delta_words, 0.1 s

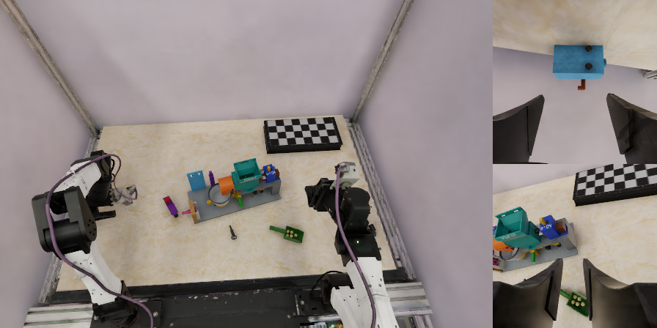R 201 756 427, -26 29 92, 94 31 16, 30. L -559 895 418, -45 88 -16, 38 2 -92, 90. Camera 983, 0 83 56, 100 0 0

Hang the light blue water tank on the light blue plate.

L right 3 down 6 near 1 tipnear 1 tipleft 1 open 1
